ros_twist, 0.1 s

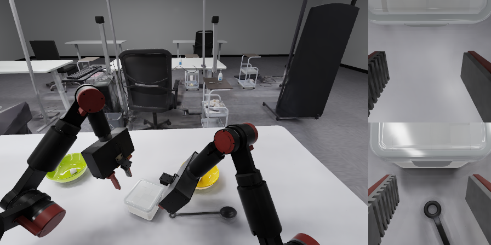R 441 56 81, 19 47 -86, 92 -38 0, 46. L 504 205 90, -7 -16 -98, -92 39 0, 48. Base. Camera 100 2 541, 86 0 -50, 0 -100 0

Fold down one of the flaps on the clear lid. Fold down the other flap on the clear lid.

right_twist: {linear: {x: -0.023, y: -0.060, z: 0.107}, angular: {x: 0.29, y: -0.17, z: -0.01}}
right_gripper: {position: 0.049}
left_twist: {linear: {x: 0.025, y: 0.059, z: 0.106}, angular: {x: -0.54, y: 0.21, z: 0.01}}
left_gripper: {position: 0.050}
cmd_vel: {linear: {x: 0.000, y: 0.000}, angular: {z: 0.00}}
